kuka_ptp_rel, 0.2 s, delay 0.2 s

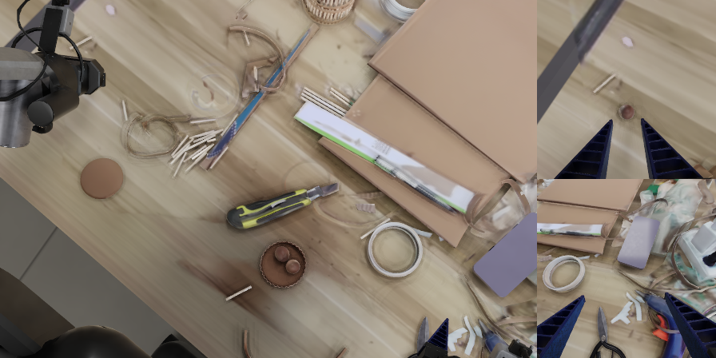R joints 18 -36 12 -135 -14 48 -73, 344 -228 115, 76 19 -62, 23 -97 0, 103. L joints -17 90 -60 -96 19 27 -12, 324 558 47, 49 29 -82, 50 -86 -1, 38. Camera 171 32 1023, 19 14 -97, 61 -79 0

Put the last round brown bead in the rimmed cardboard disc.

R: GRIP(103.4)
L: PTP_REL {A1 0.00, A2 -1.38, A3 -0.13, A4 1.62, A5 -0.50, A6 -0.44, A7 0.13}
L: GRIP(37.9)
